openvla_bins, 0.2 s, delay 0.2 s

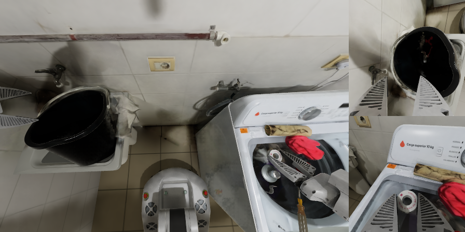R 438 171 511, -27 -41 87, 94 -31 14, 52. L -473 -28 387, -13 -11 99, 12 98 12, 78. Camera 560, 1 -36 -93

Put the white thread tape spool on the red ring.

136 124 110 128 128 128 105 128 128 128 128 128 128 170
